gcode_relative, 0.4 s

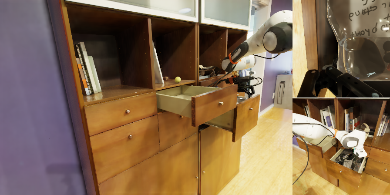R 607 -383 176, -12 -6 -99, 95 27 -13, 88. Camera -10 614 474, 90 -39 -22, -41 -91 -8

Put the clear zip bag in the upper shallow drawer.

G91 G1 X0.3 Y-0.2 Z0.7 A0.0 B0.0 C0.0 S88.2
